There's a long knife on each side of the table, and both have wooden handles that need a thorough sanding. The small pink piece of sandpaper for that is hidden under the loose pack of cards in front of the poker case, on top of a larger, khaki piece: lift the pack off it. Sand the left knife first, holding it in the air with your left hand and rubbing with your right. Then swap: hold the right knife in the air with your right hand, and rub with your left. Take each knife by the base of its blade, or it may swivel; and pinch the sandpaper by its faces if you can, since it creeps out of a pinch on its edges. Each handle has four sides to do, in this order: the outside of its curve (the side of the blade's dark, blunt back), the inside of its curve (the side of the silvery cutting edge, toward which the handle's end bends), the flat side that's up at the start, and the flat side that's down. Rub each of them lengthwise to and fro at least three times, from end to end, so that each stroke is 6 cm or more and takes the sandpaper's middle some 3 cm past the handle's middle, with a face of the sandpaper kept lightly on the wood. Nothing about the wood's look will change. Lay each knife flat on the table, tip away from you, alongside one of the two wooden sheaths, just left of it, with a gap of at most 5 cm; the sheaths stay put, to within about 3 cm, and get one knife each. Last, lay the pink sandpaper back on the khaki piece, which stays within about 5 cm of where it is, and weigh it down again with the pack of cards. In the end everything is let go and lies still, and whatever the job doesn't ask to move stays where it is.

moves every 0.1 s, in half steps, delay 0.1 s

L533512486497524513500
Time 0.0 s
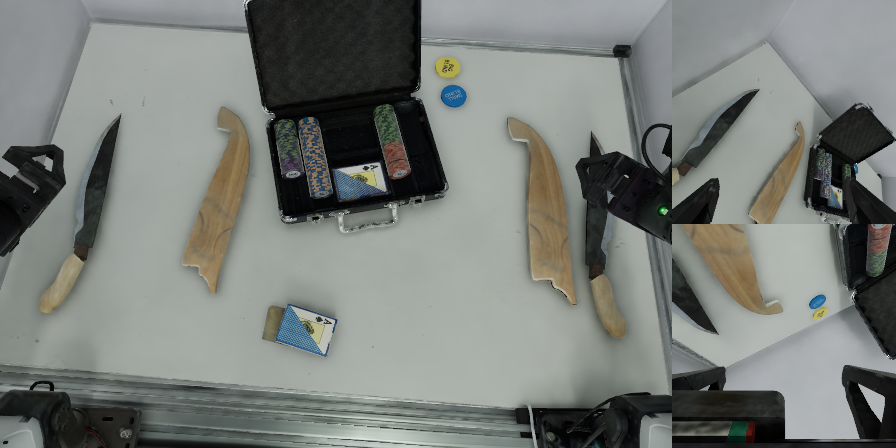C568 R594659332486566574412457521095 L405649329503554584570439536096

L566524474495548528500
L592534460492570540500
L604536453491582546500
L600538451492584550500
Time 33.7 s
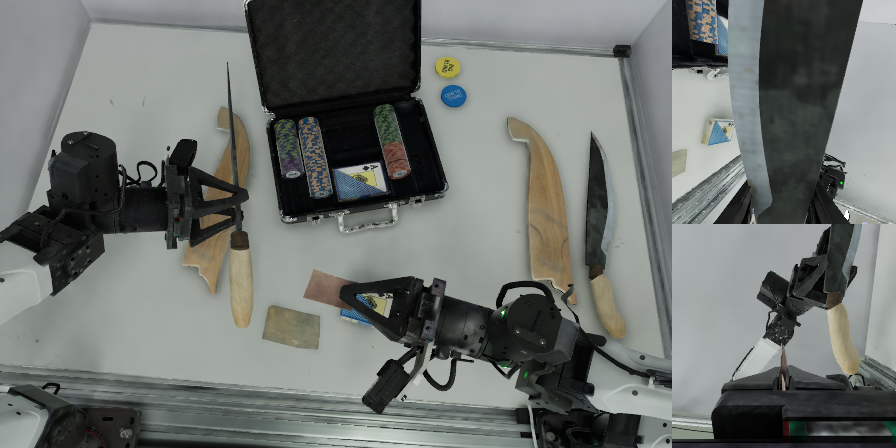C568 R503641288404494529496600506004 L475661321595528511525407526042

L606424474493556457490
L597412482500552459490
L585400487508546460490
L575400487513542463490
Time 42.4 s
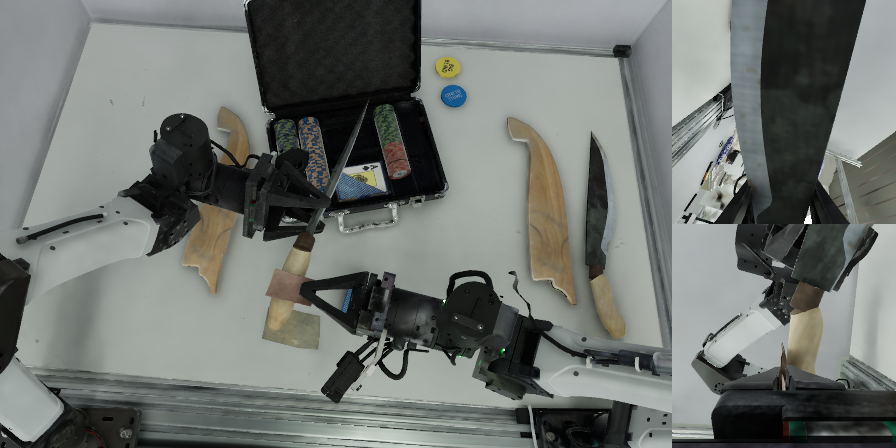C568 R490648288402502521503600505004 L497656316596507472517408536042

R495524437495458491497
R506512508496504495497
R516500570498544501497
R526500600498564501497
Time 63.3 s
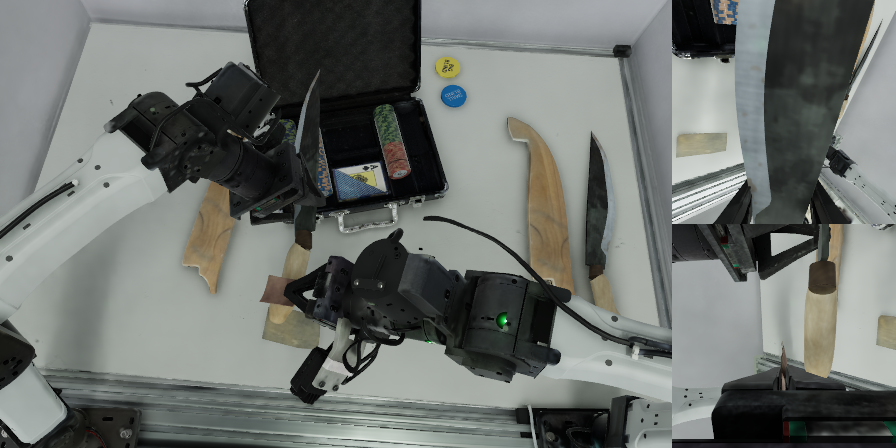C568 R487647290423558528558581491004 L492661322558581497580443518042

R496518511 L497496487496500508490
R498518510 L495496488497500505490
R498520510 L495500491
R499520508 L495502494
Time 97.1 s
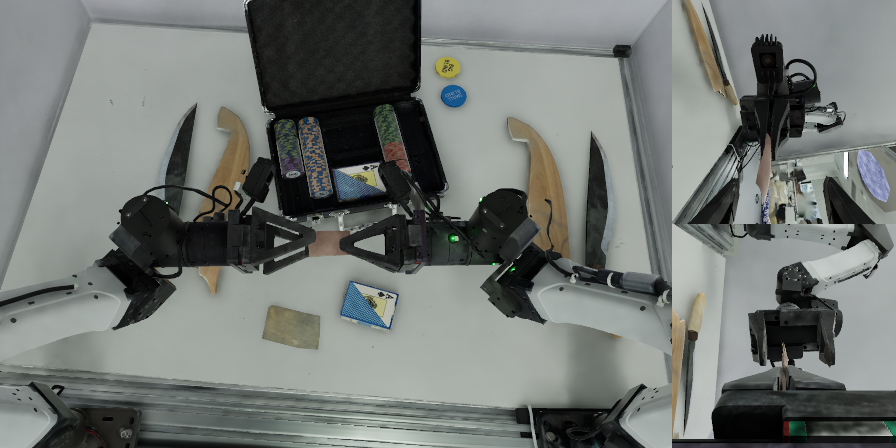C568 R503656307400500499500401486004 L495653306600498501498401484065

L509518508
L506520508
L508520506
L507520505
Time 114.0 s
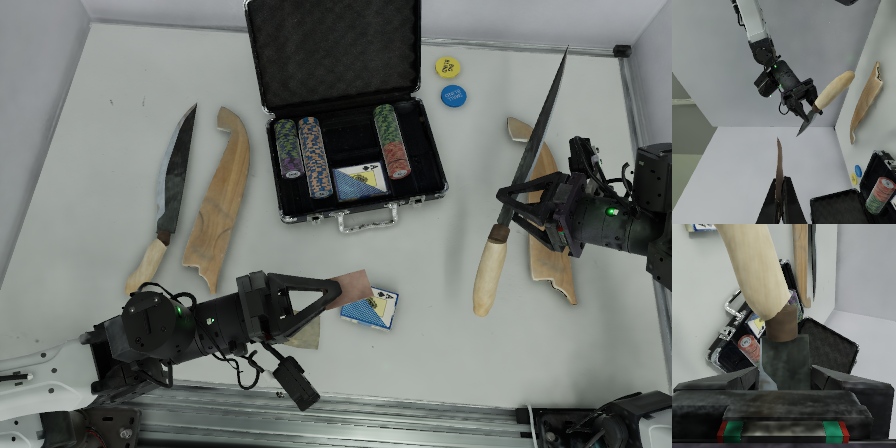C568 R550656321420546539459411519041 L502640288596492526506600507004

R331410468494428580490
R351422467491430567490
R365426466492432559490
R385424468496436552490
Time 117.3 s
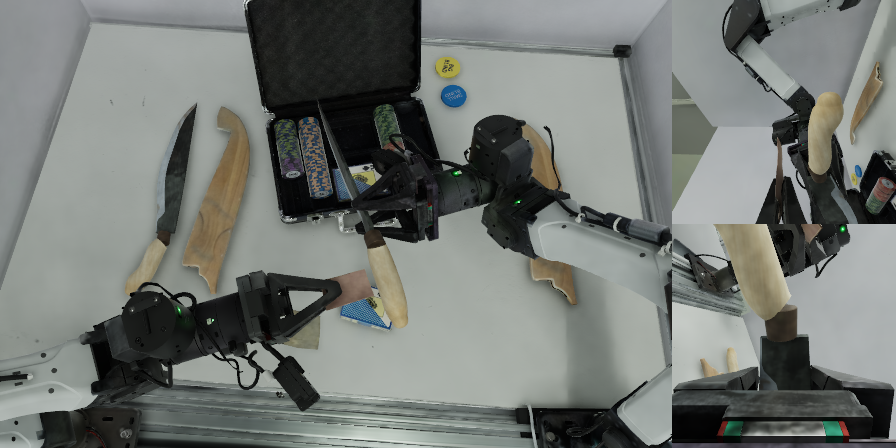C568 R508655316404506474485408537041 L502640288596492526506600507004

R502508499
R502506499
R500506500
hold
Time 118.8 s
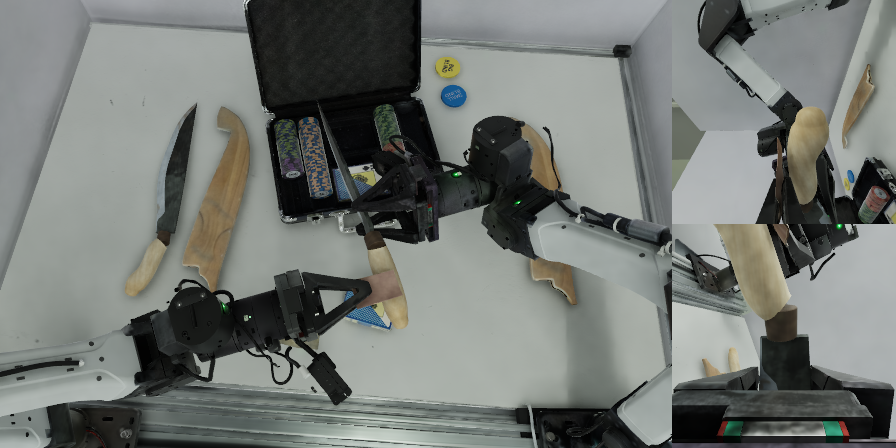C568 R508655316404506474484408537041 L510646290596497526502600505004

L512486508
L511488507
L505496506
L501500504
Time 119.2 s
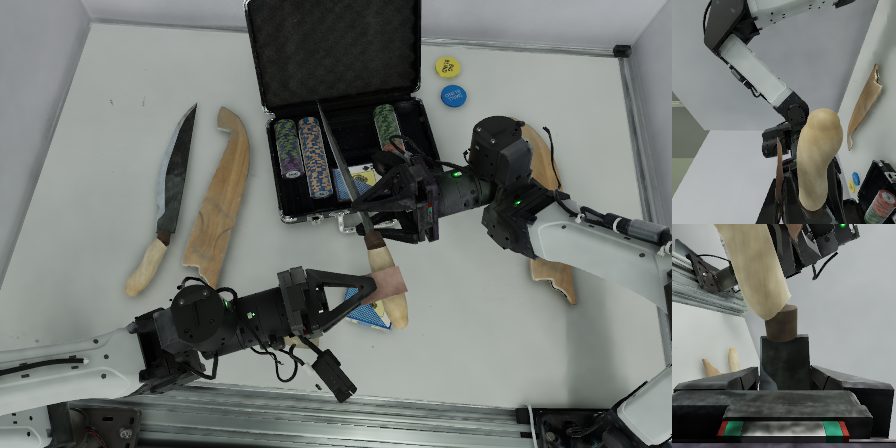C568 R508655316404506474484408537041 L512644290596494526504600506004

hold
hold
hold
L500506503497498503497
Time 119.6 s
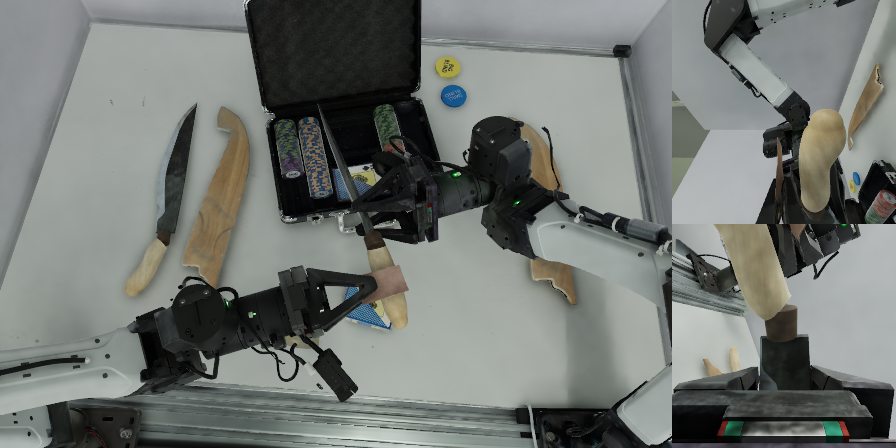C568 R508656316404506474484409537041 L512644291596494527504600506004

L500512503497498505497
L501514502497500505497
L501520502495500509497
L503526500493500511497
L503526500493500511497
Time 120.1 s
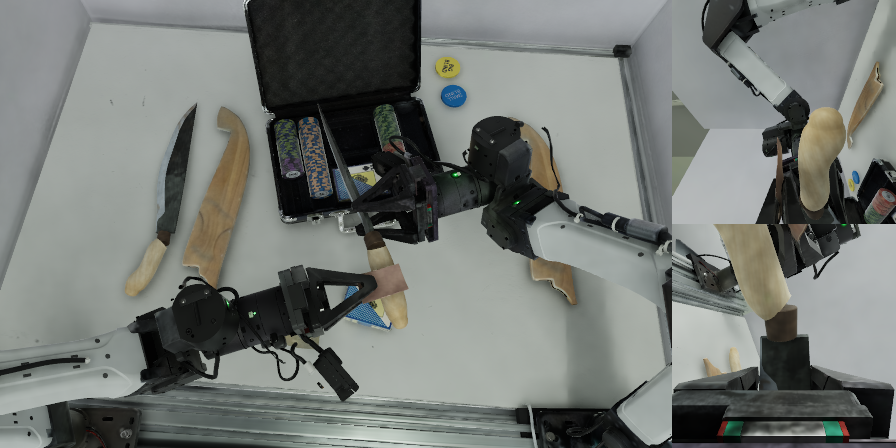C568 R508656316404506474484409537041 L512644291596495527503600505004

L500528500495500512497
L500532500493500514497
L500528500495500512497
L500530500495500512497
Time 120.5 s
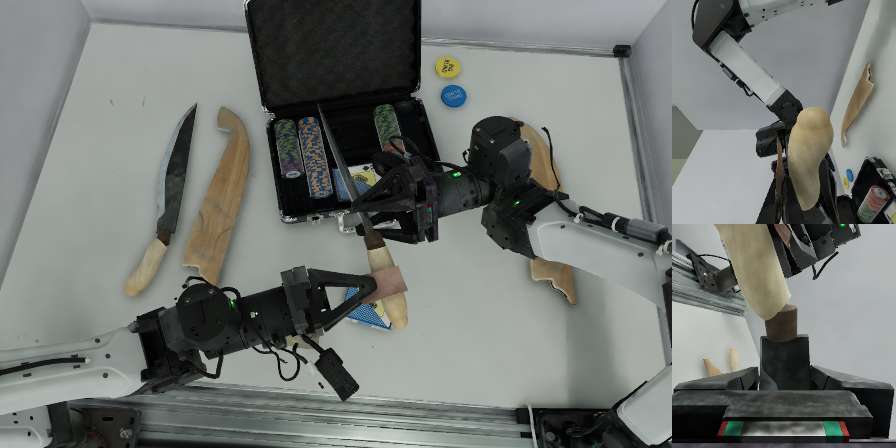C568 R508656316404506474484409537041 L512647291596499527500600504004

L500530500495500512497
L500528500495500512497
L499534498493500514497
L500500500500500500497
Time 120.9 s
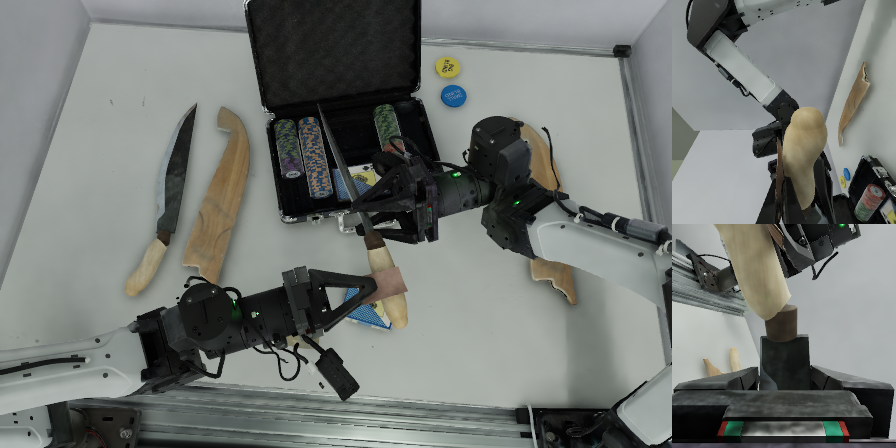C568 R508656316404506474484409537041 L512647291596500527499600504004

hold
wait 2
L507510455498528504497
L514520410496558508497
L515522405496562511497
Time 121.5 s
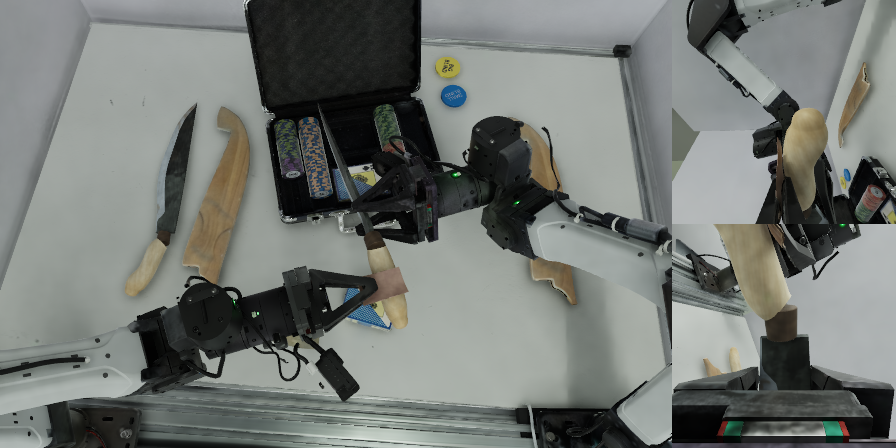C568 R508656316404506474484409537041 L513647288598500521499600504004

L510526414496554511497
L497516497498502507497
L488506570498454501497
L478508602500432503497
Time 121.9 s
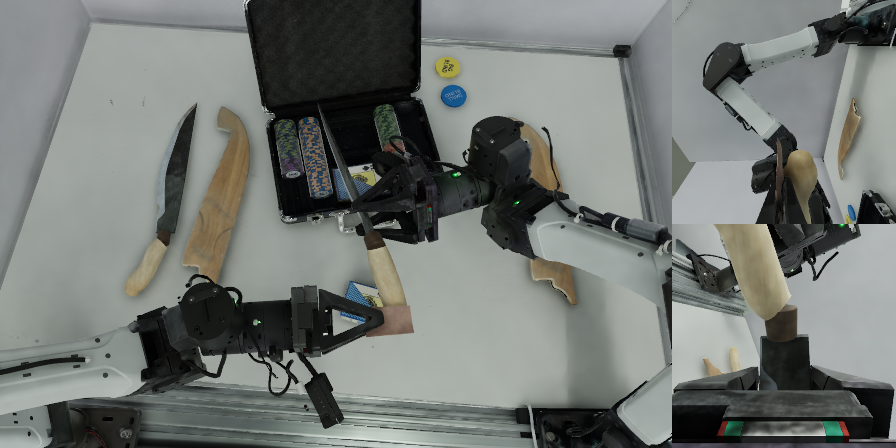C568 R508656316404506474484409537041 L514648283599501510498600503004

L468510612498426504497
L464518597498434507497
L462520583496442508497
L467520564496454508497
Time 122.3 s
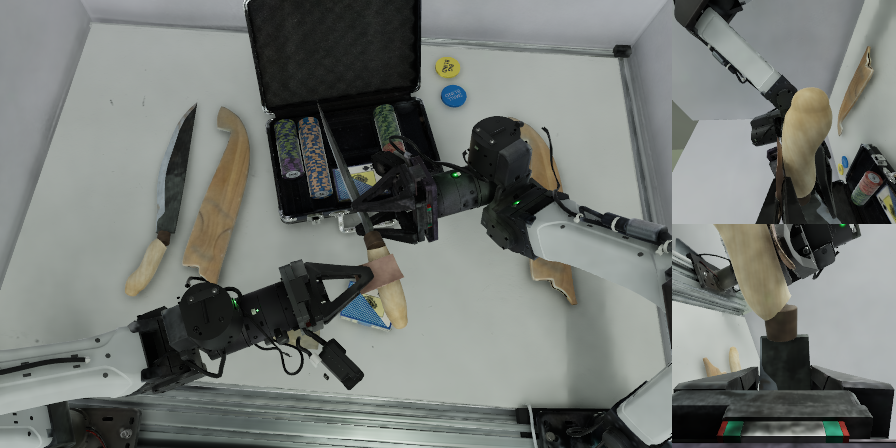C568 R508656316404506474484408537041 L510647297591500541498600503004

L473518549498464507497
L503514485498510507497
L533512426498550504497
L541512399498570504497
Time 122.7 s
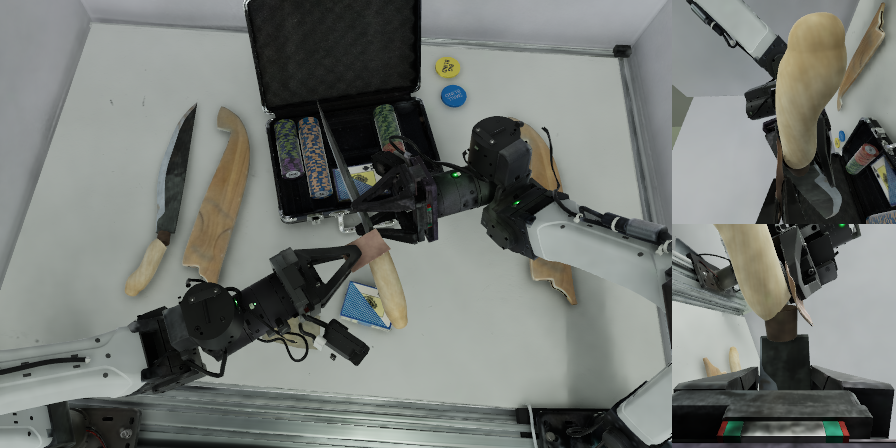C568 R508656316404506474484409537041 L508648300588501547497600503004

L538510386498578504497
L527518392498572507497
L519524401496564511497
L510526421496552511497
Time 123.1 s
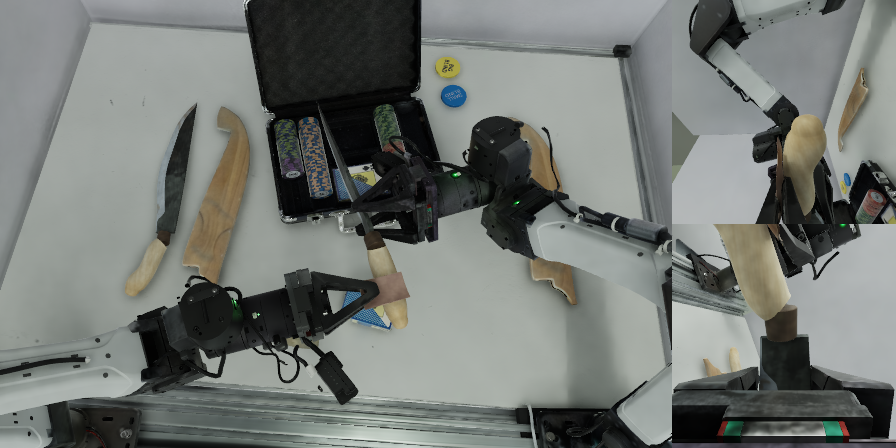C568 R508656316404506474484409537041 L513647287598500517499600504004

L505528437495540512497
L494518505498496507497
L486508568500454503497
L476508600500434503497
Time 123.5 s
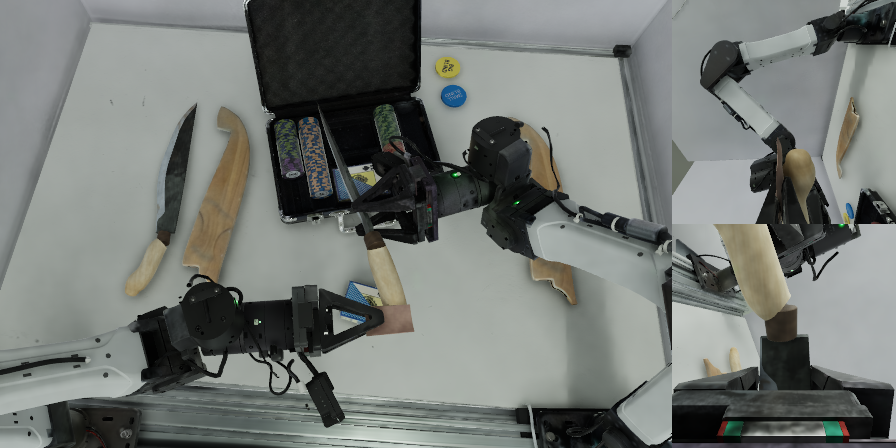C568 R508656316404506474484409537041 L514648283599501510498600503004

L468512612498426504497
L462520599496434508497
L461522584496442508497
L467522564496454508497
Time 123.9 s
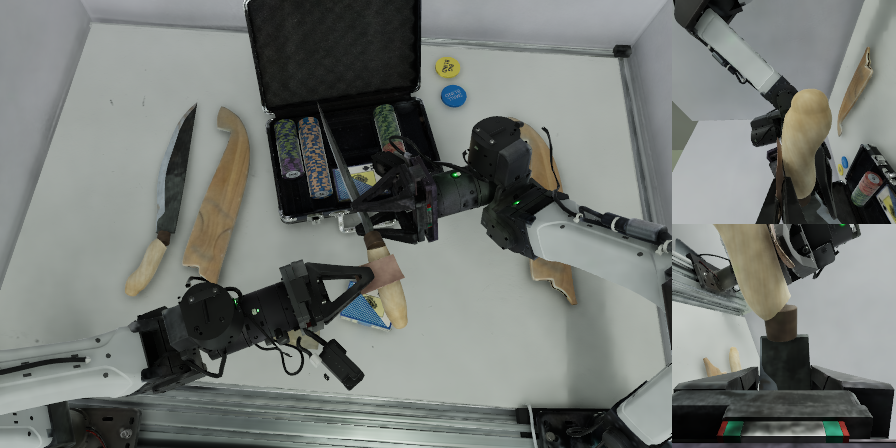C568 R508656316404506474484409538041 L510648297591501541498600503004

L471518550498464507497
L503518487498508507497
L529516429498550507497
L538516398498570507497
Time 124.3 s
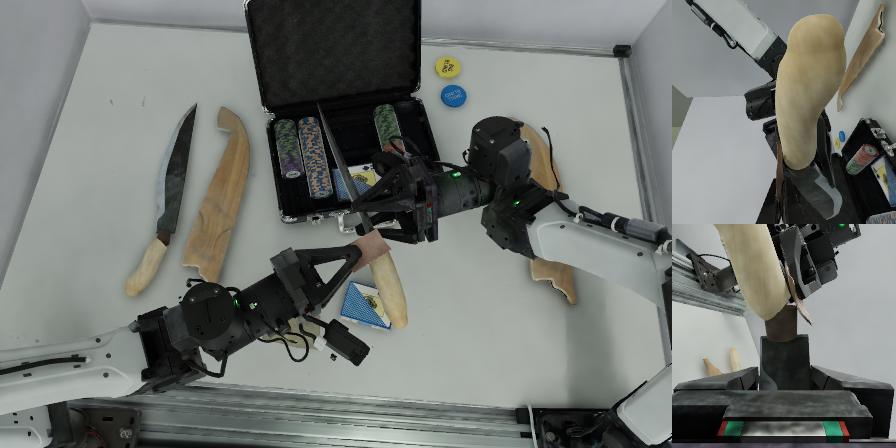C568 R508656316404506474484409538041 L509648300588501547497600503004

L536516387498576507497
L526522393496570508497
L516528401495564512497
L511532419495552512497
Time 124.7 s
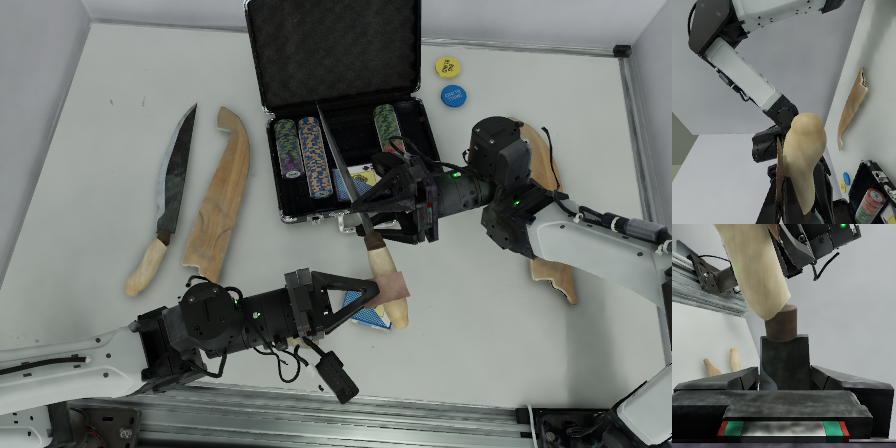C568 R508656315404506474484409537041 L513647287598501518499600503004

L503532435495542512497
L495522504496498508497
L485510567498456504497
L475512599498434504497
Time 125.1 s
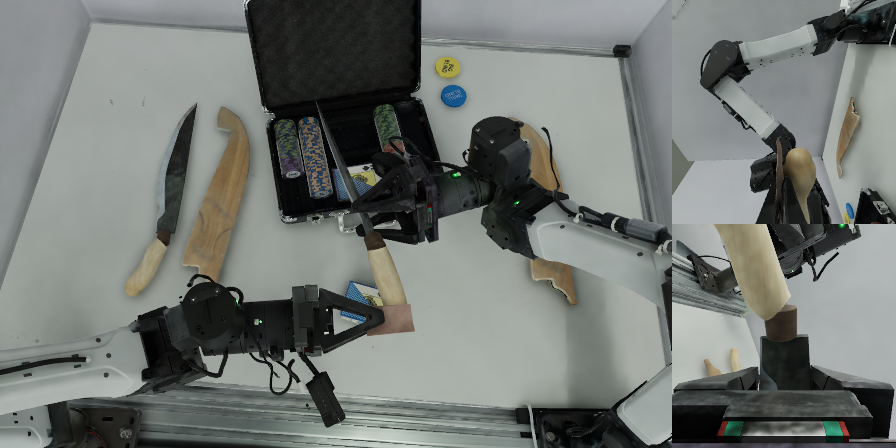C568 R508656315404506474484409538041 L514648283599502510498600503004

L467516611498426507497
L461522600496432508497
L459524586498440510497
L465522565496454508497
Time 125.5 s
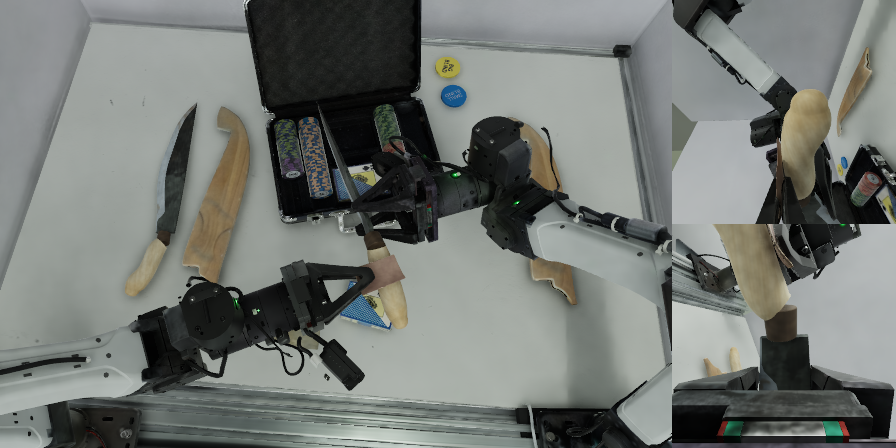C568 R508656316404506474484409538041 L510648297591501541498600503004

L470520548496464508497
L501518486498510507497
L529518429498550507497
L538518398496570508497
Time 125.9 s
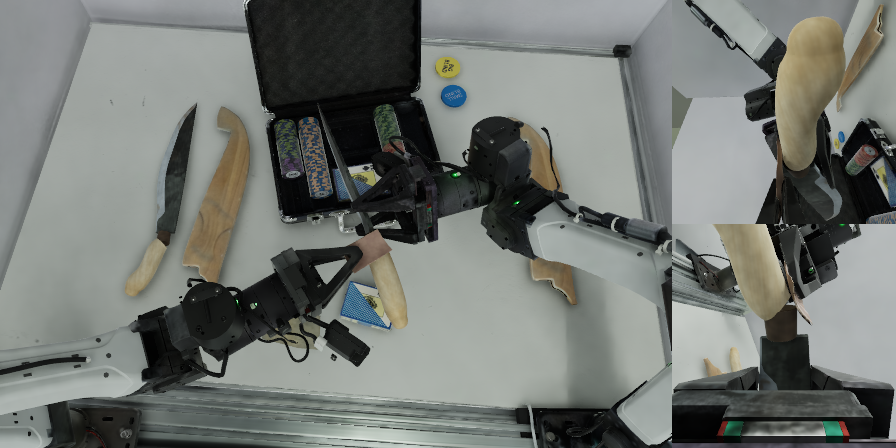C568 R508656316404506474484409538041 L509648300589501547497600503004

L536518387496576508497
L524526394495570509497
L516534401493564514497
L508536418493552514497
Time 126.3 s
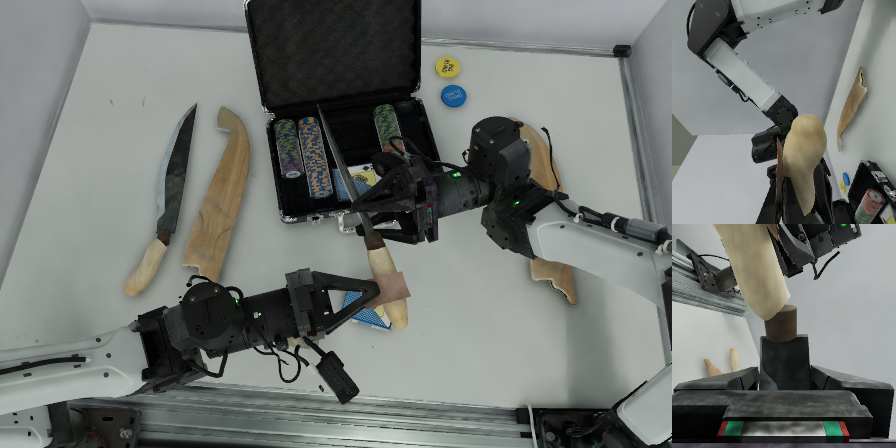C568 R508656316404506474484409537041 L513648287598501518498600503004

L503536435493540514497
L490524510496492508497
L479512582498446504497
L466514616498422504497
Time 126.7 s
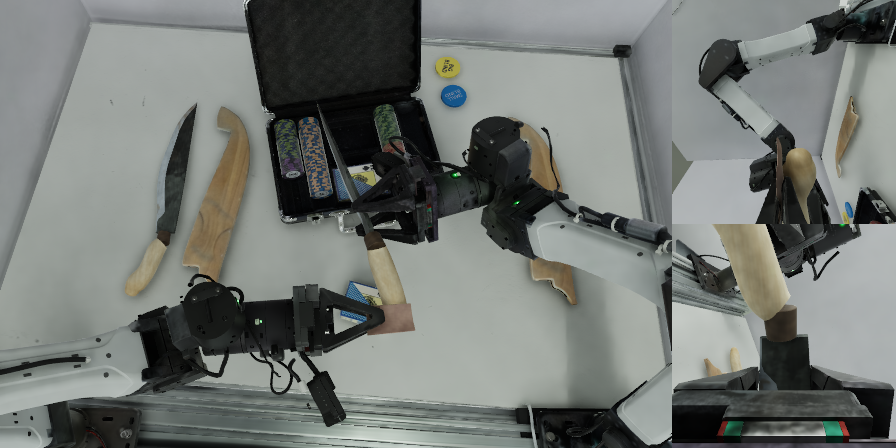C568 R508656316404506474484409538041 L514648284599502511498600503004

L454520629498412507497
L451524610498424510497
L452526589498436510497
L472500544500468500497
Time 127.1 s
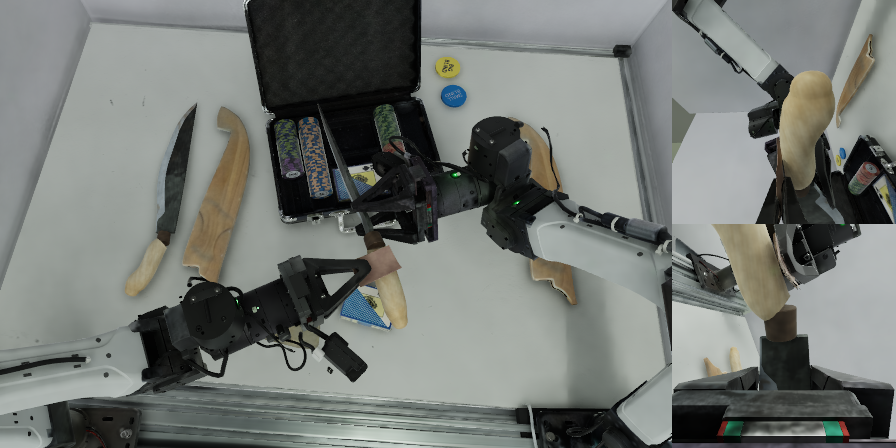C568 R508656316404506474484409538041 L509648300588502547497600502004

L491474508505494488497
L499476493504504489497
L501478492504506489497
L501492494502504496497
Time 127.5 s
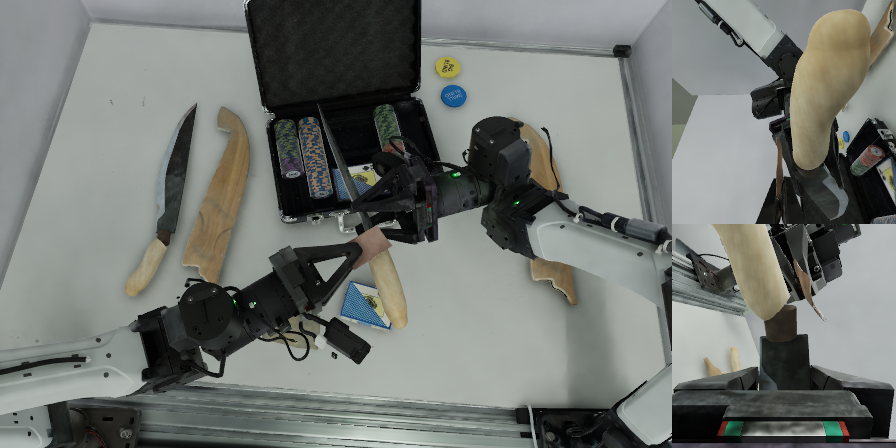C568 R508656316404506474484409538041 L508645302586497552501600504004

L501498494
L501502494
L501504494
L501502494
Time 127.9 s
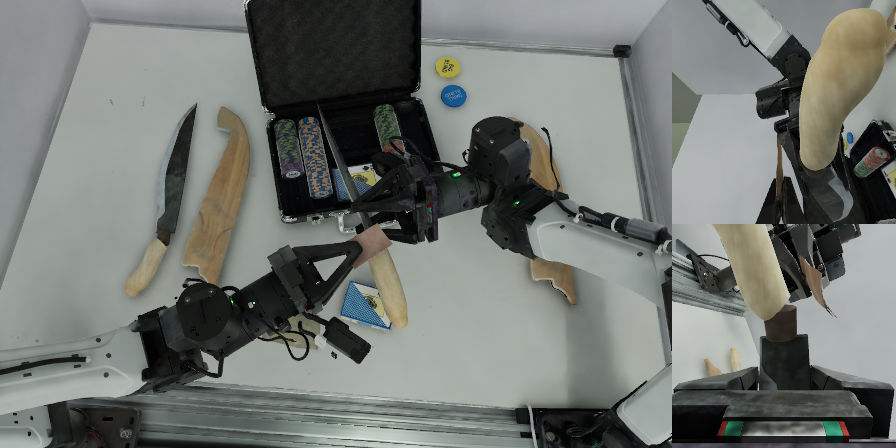C568 R508656316404506474484409538041 L508644302586496551502600504004

L499504496
L499504496
L499504498
hold
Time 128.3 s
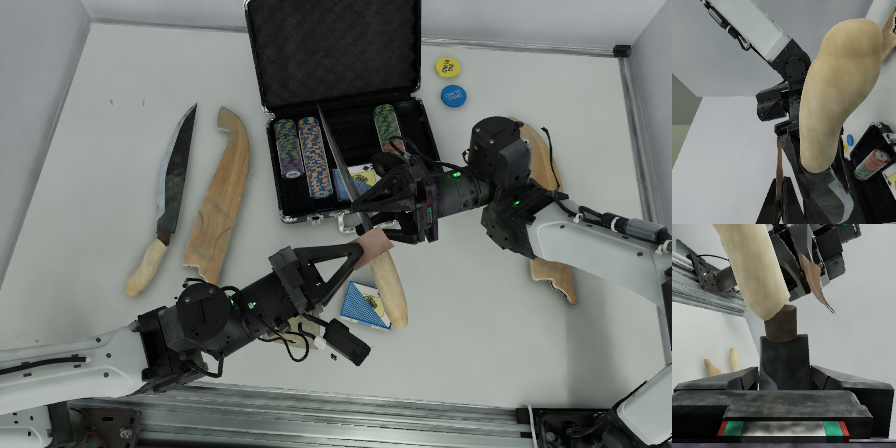C568 R508656316404506474484409538041 L508644301587496550502600504004

L497504500
L497504500
L497504500
hold
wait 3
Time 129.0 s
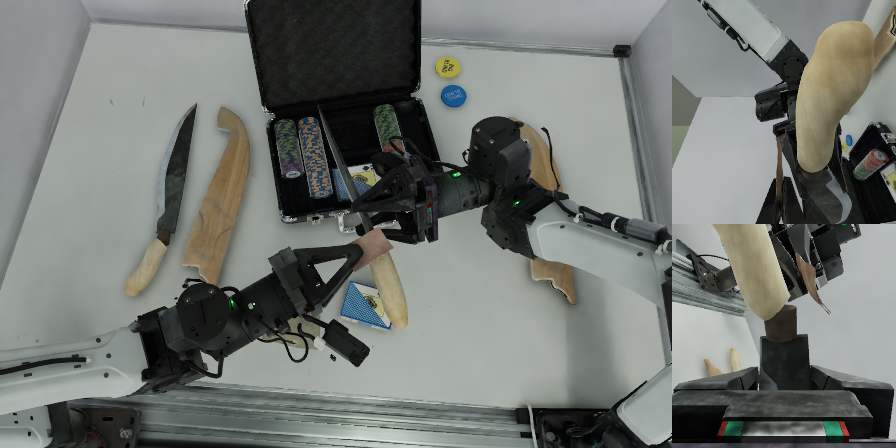C568 R508656316404506474484409538041 L508645301587497550501600504004

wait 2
L485492460483528488497
L471486421465556477497
L447480417429556455497
L434466427397544438497
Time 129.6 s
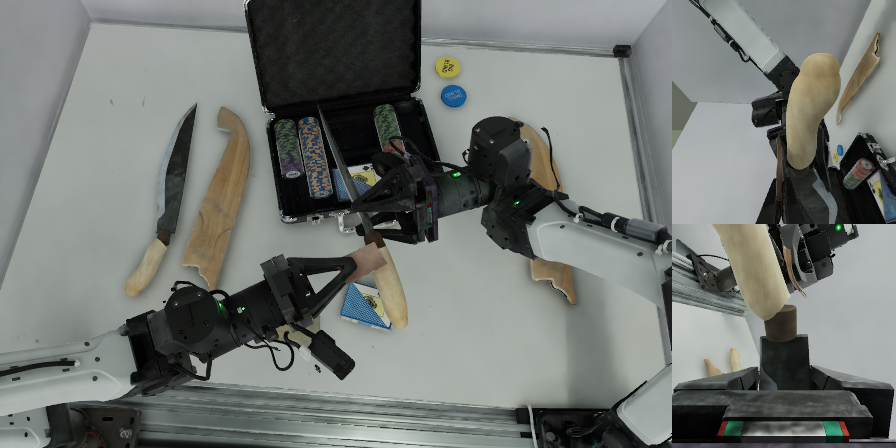C568 R508656316404506474484409538041 L503647294593497537507599491004

L451482447371532435497
L469506463354528439497
L488522476345526444497
L495532481340526445497
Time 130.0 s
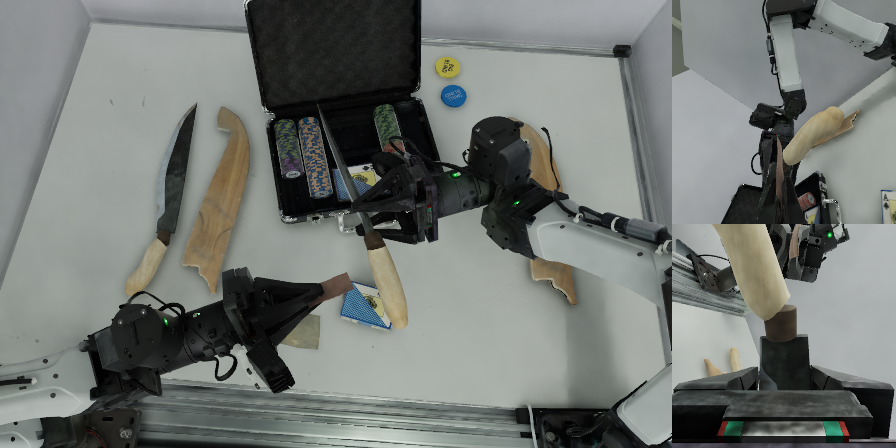C568 R508656316404506474484409538041 L496646288595489530529570435004

L503536485338526445497
L507538489336526446497
L508536494337524448497
L506530495336524446497
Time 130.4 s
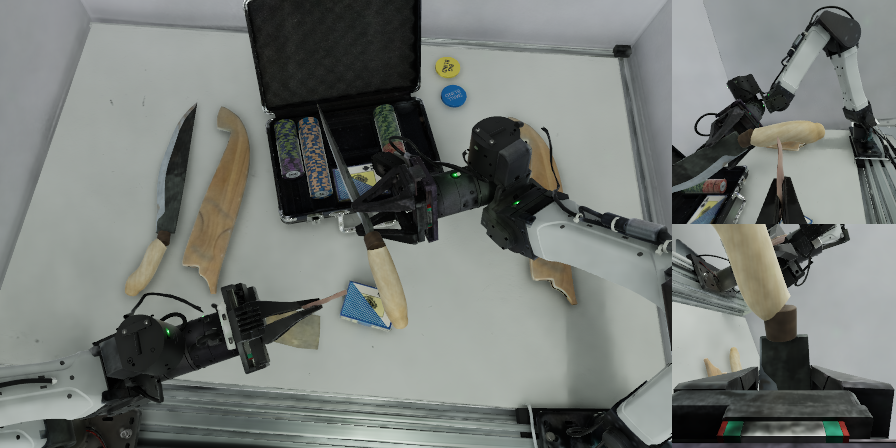C568 R508656316404506474484409538041 L496653287595489529529499404004

L513538497334520450497
L520552499332520454497
L531562503334514463497
L538566508335510470497
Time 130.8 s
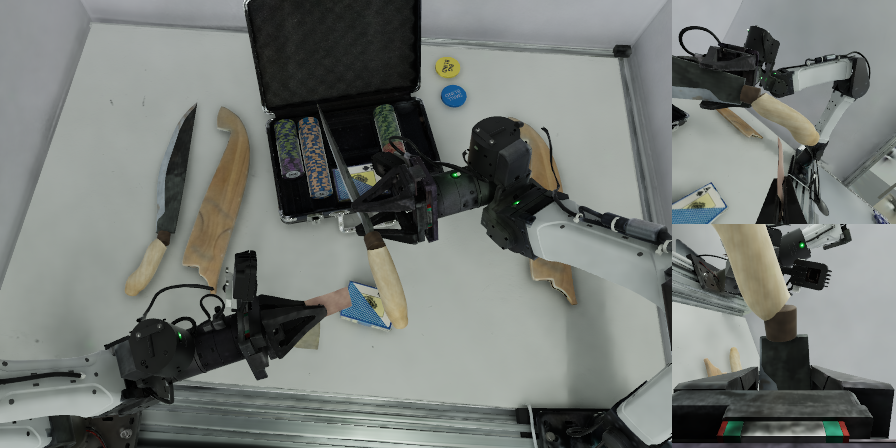C568 R508656316404506474484409538041 L498661287595493529515427433004

L561532514359508471497
L587498524381504469497
L590464524423502473497
L575454518455502477497
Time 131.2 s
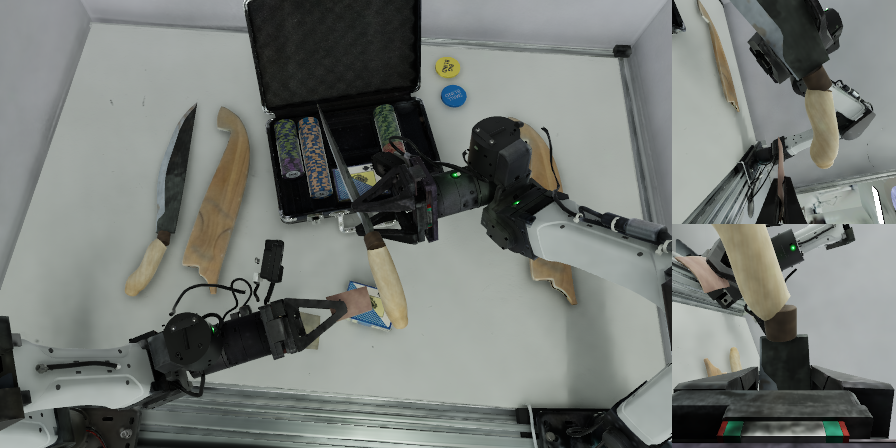C568 R508656316404506474484409538041 L508663289596496529500401486004

L542470510478500489497
L525490508487500497497
L515508503493498504497
L515510503495498504497
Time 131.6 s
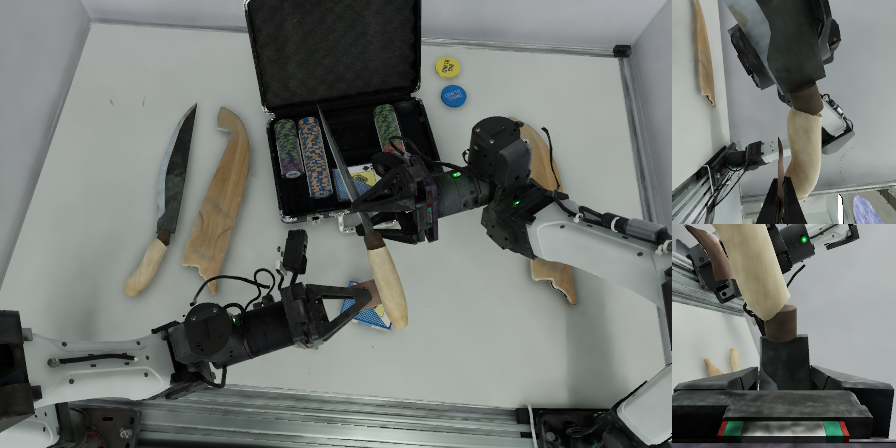C568 R508656316404506474484409538041 L511658290595492529494400495004

L514506501
L514506501
L513504503
L508502501
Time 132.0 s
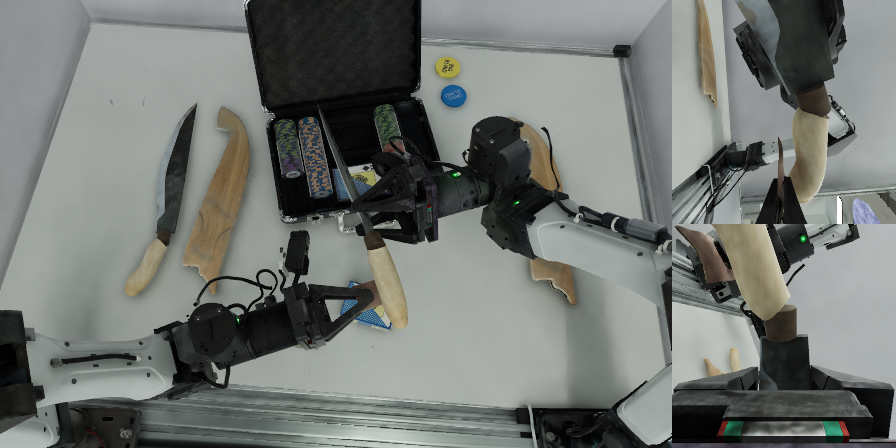C568 R508656316404506474484409538041 L512659290595493529494400496004

L504502502
hold
hold
L500492500500500497497
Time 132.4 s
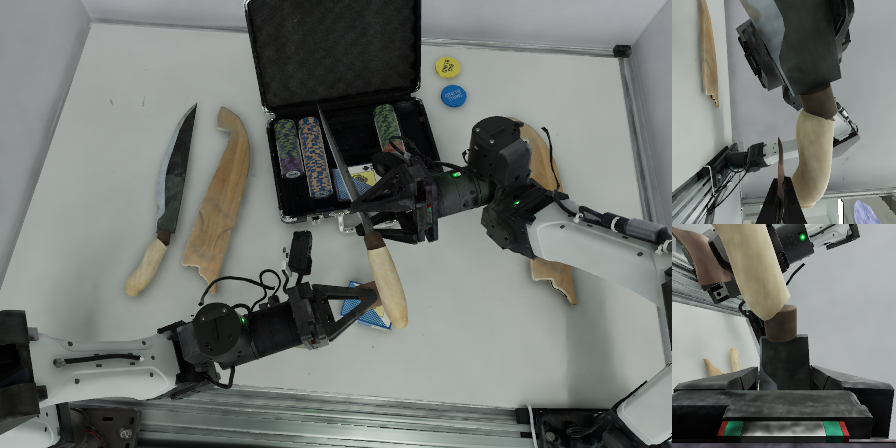C568 R508656316404506474484409538041 L513659291595494530495400496004

L500484500503500495497
L499484498502500493497
L497480500504502492497
L496474498504502489497
L496474498504502489497
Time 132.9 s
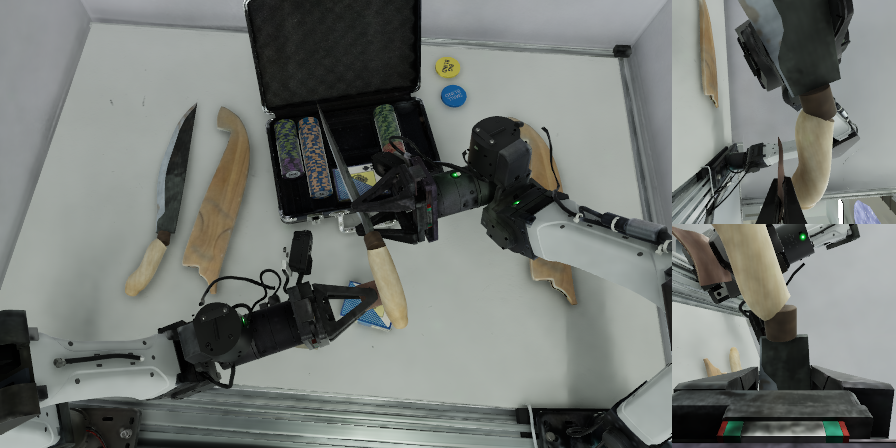C568 R508656316404506474484409538041 L513659291595494530495400496004

L498470494505502488497
L498468494504502486497
L496470495505502488497
L495468497504502486497
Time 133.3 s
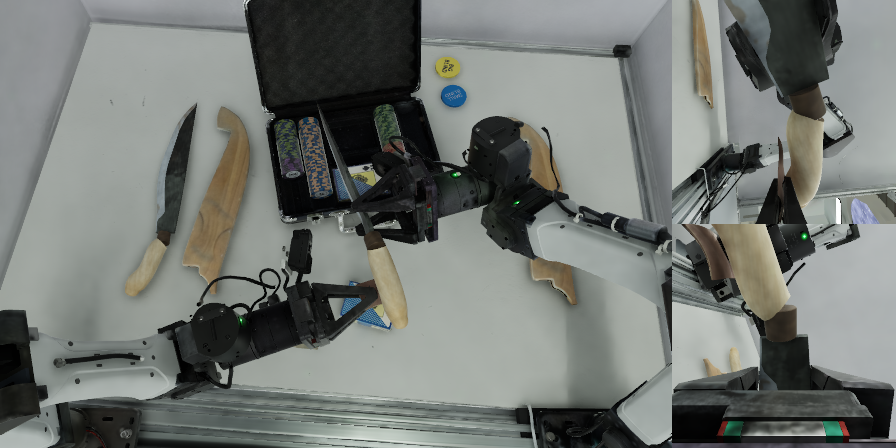C568 R508656316404506474484409538041 L513657291595491530492400495004

L495466497506502485497
L495468494504502486497
L495464494506502485497
L493458495507502484497
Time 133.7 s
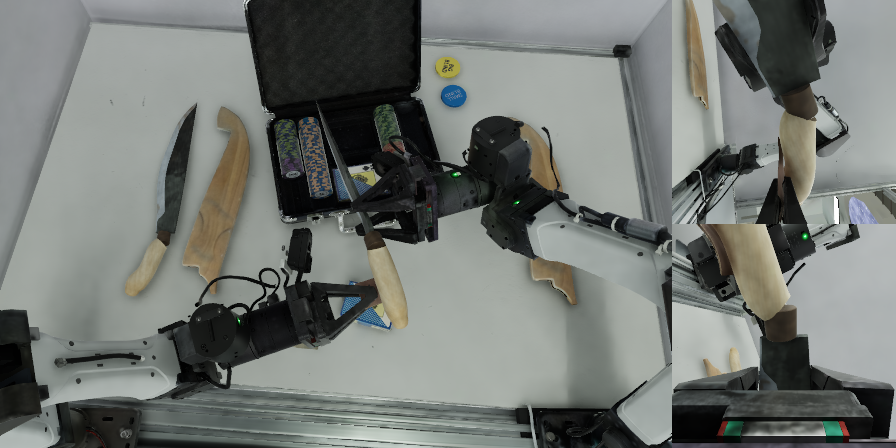C568 R508656316404506474484409538041 L513656291595489530490401494004

L492458496507502484497
L500500500500500500497
L500500500
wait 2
L508504457503528503497
L517508411505556506497
L516504406508560504497
L510496414507554499497
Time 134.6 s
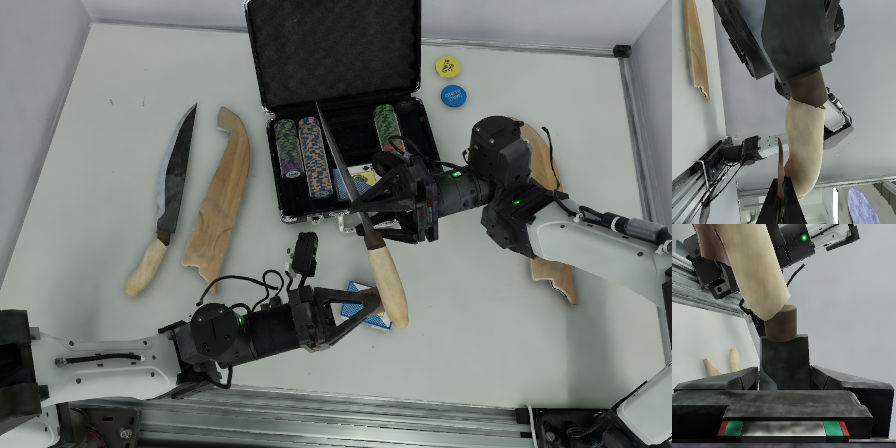C568 R508656315404506473484409537041 L514658285598492517493400495004

L495482494504504492497
L484476565498458488497
L474474600496434485497
L464472610496426485497
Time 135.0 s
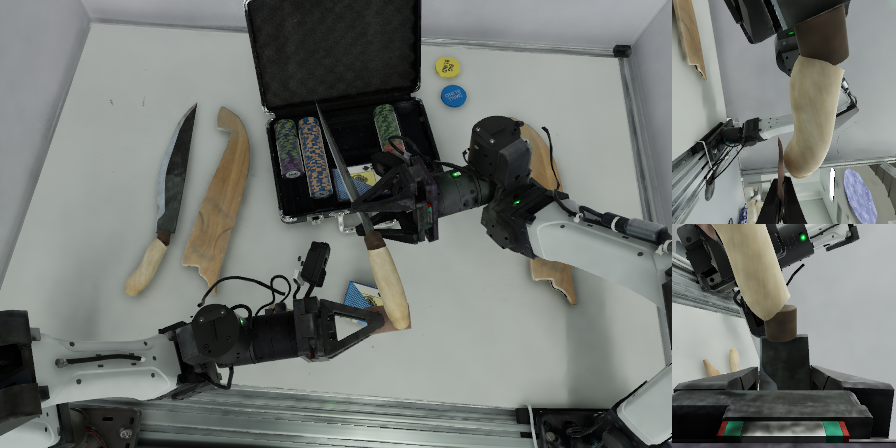C568 R508655315404506474484409537041 L514658286598492521492400495004

L458476600497434487497
L459484586495442491497
L463486565496454493497
L468484550498464491497
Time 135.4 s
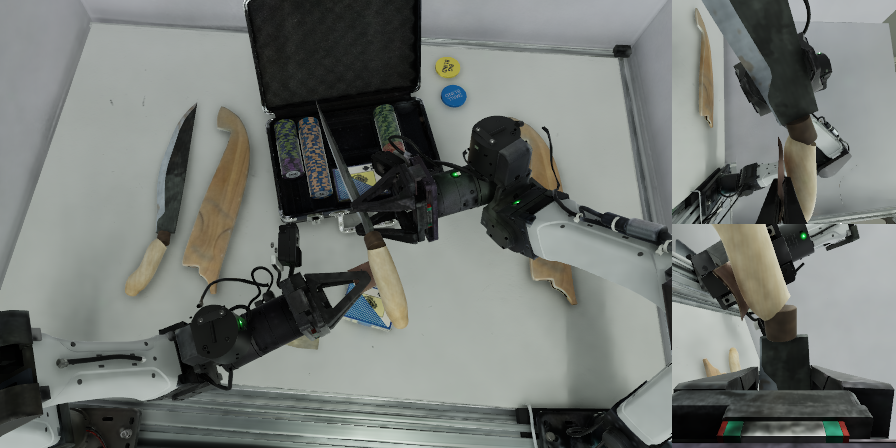C568 R508656316404506474484409537041 L510657298587490548491401495004

L500484487503508495497
L528482430509550495497
L536482403512568495497
L536482390513576497497
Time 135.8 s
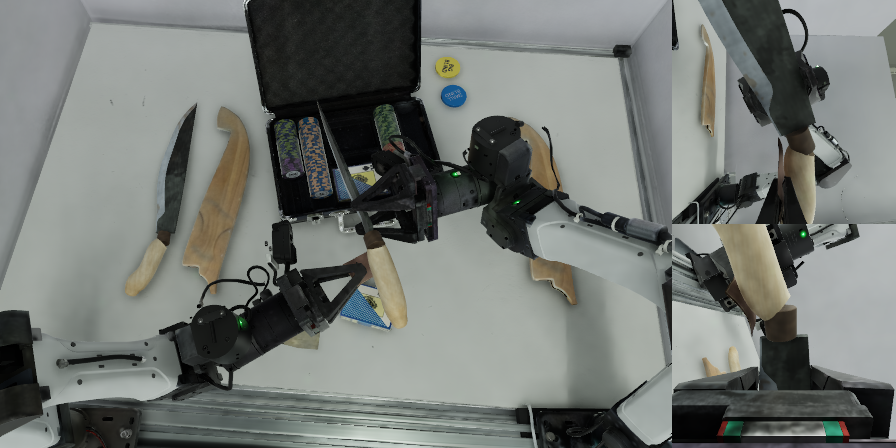C568 R507656316404506474484408537041 L511657295591490541491401495004

L525490399510568500497
L517498408507560502497
L510492424507550499497
L505484437509542495497
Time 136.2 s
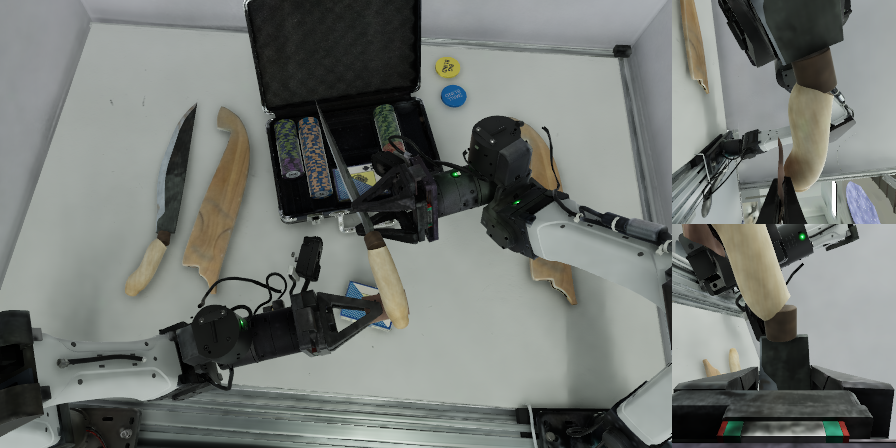C568 R508655316404506474484409537041 L515658283599491515492400495004

L493478504502498490497
L481472568500456487497
L471472600496436485497
L461468613494426484497
